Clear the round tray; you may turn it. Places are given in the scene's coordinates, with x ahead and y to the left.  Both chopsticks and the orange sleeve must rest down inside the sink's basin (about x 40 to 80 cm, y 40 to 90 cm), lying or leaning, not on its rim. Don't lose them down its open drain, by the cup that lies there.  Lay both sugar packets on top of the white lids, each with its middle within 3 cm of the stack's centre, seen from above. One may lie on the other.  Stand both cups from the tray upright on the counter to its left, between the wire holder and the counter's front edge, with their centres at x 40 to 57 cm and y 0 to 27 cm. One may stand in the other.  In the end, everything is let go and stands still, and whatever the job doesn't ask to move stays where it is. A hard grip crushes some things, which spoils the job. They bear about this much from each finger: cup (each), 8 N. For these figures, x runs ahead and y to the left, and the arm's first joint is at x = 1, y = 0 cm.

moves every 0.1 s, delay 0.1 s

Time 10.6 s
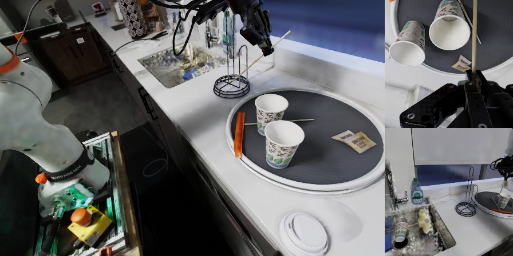C542 R541558374540588473556499583004e410467345

R468498527503494508496
R467498528503494508496
R465499529503494508496
R461501534503493509496
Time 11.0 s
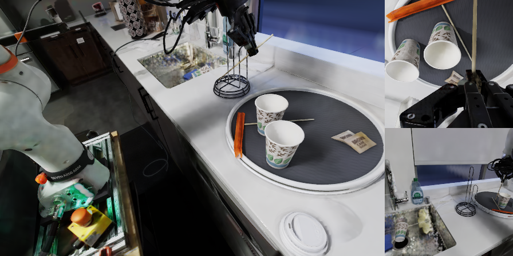C542 R534560383536591479552499585004e408467346

R467499527502494507496
R467498528502493508496
R465499529503493508496
R462500534504492509496
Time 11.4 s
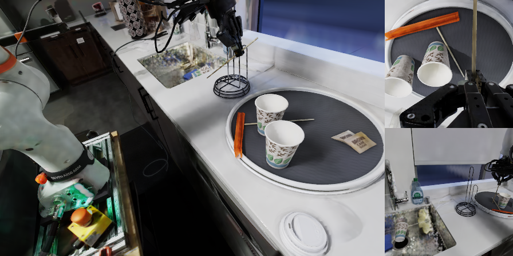C542 R526563392533593483548499588004e406466346

R468498527503494507496
R467498528503493507496
R466499530503493508496
R462500534504492509496
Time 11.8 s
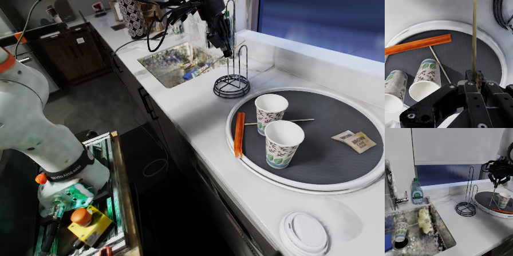C542 R518566400528595488544498590004e404466347

R468498528503493508496
R467498528503493508496
R466499530503493508496
R463500534504492508496
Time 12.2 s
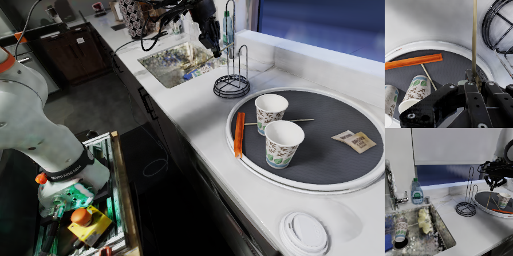C542 R511569409524597493539497592004e403466348

R468498528503493507496
R469499530503493507496
R469499532503492508496
R466501538504492509496
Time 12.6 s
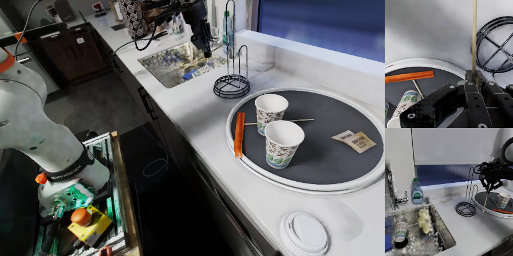C542 R503571417519598497534496594004e403466348

R472500531503493508496
R473502533503493508496
R473503536504492509496
R471505542504491510496
